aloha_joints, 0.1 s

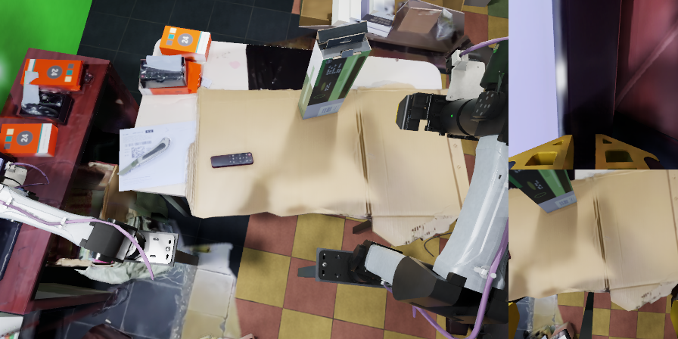R joints -13 78 97 -84 -6 -11, 274 -327 500, 44 1 -90, -2 -100 -2, 93. L joints 77 159 71 51 2 82, 128 789 27, 23 76 -61, 0 -62 -78, 9. Camera -43 -13 1088, 29 2 -96, 10 -100 1
[1.339, 2.778, 1.242, 0.883, 0.042, 1.431, 0.10, -0.232, 1.353, 1.686, -1.461, -0.113, -0.190, 1.00]

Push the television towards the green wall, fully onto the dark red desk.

[1.338, 2.774, 1.273, 0.947, -0.001, 1.421, 0.10, -0.232, 1.353, 1.686, -1.461, -0.113, -0.190, 1.00]
